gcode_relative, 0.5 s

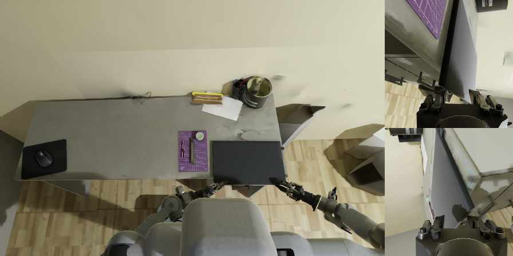R 294 -388 28, 52 79 -33, -31 -19 -93, 47. L 292 -131 27, 44 -84 -31, 15 -27 95, 46. Camera 47 17 1242, 41 1 -91, 1 -100 -1

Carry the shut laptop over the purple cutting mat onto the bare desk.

T1 G91 G1 X25.4 Y-0.8 Z5.5 A0.0 B0.0 C0.0 S45.9
T2 G91 G1 X21.6 Y-0.4 Z5.1 A0.0 B0.0 C0.0 S46.5
